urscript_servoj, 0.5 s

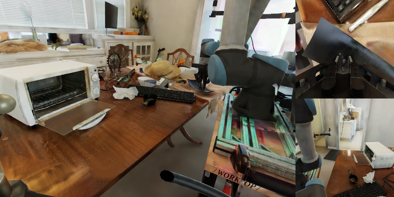R joints -261 -72 135 -148 -92 -134, 182 -365 47, -6 7 -100, 80 -59 -9, 21. Camera 287 674 374, 23 -88 -41, -96 -28 4
servoj([-4.5565, -1.2619, 2.3578, -2.5880, -1.6133, -2.3444])
rq_move(192)

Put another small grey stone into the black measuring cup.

servoj([-4.5516, -1.2631, 2.3537, -2.5798, -1.6212, -2.3388])
rq_move(255)
